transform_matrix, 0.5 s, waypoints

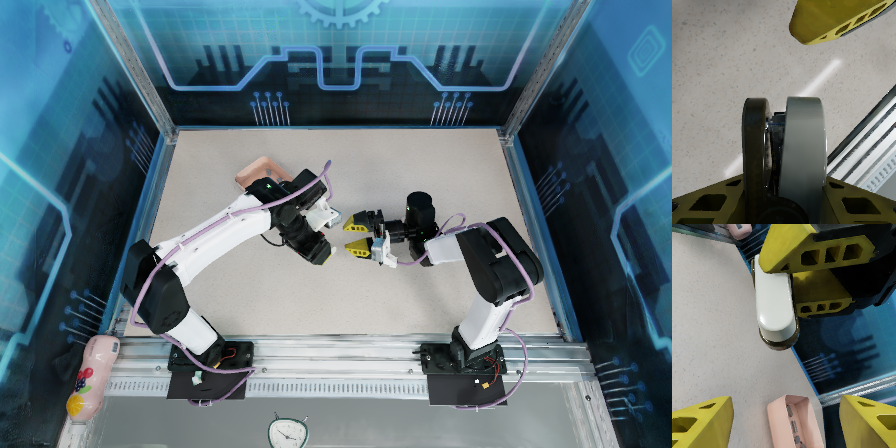R 258 -25 145, -10 99 -7, 43 11 90, 53. L 202 48 159, -7 -36 -93, -64 -70 32, 31. Camera -169 -1 944, 50 1 -86, 1 -100 0
right matrix: -0.897 0.429 -0.103 0.258 -0.061 0.110 0.992 -0.025 0.437 0.897 -0.072 0.145; gripper: 0.053
left matrix: 0.765 -0.639 -0.073 0.202 -0.619 -0.700 -0.356 0.048 0.176 0.318 -0.932 0.159; gripper: 0.031

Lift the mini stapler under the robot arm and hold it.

right matrix: -0.909 0.351 -0.225 0.241 -0.192 0.129 0.973 -0.018 0.370 0.928 -0.050 0.149; gripper: 0.052
left matrix: 0.765 -0.640 -0.073 0.202 -0.619 -0.700 -0.356 0.048 0.177 0.318 -0.932 0.159; gripper: 0.025
